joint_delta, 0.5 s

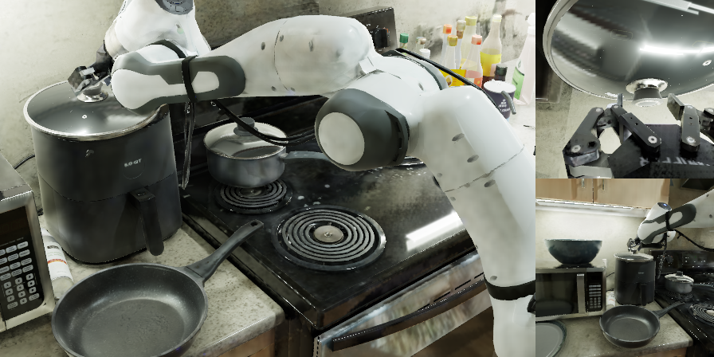R joints 2 43 0 -63 -3 156 5, 928 29 296, 76 0 -64, 0 100 0, 68. Camera -144 716 791, 58 -65 -50, -75 -67 0

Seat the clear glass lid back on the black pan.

R500503502505500499500497
